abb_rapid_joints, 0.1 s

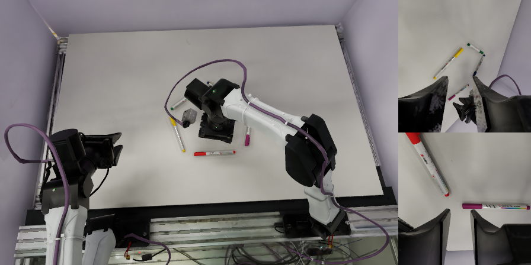R joints 45 125 104 -72 0 -33, 284 -52 69, -4 -4 -100, 98 -21 -3, 26. L joints 8 45 37 -39 8 -81, 249 277 166, 70 -5 -71, 71 -6 70, 36. Camera -9 60 884, 36 -2 -93, -5 -100 1
T_ROB_R: MoveAbsJ [44.6,125.2,104.0,-71.9,-0.1,-33.3], vmax, fine, tool0;
T_ROB_R: g_MoveTo 26.3;
T_ROB_L: MoveAbsJ [7.6,44.8,37.3,-38.8,7.9,-80.8], vmax, fine, tool0;
T_ROB_L: g_MoveTo 36.2;

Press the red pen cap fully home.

T_ROB_R: MoveAbsJ [31.5,116.7,95.2,-69.7,0.0,-33.3], vmax, fine, tool0;
T_ROB_R: g_MoveTo 26.5;
T_ROB_L: g_MoveTo 36.0;
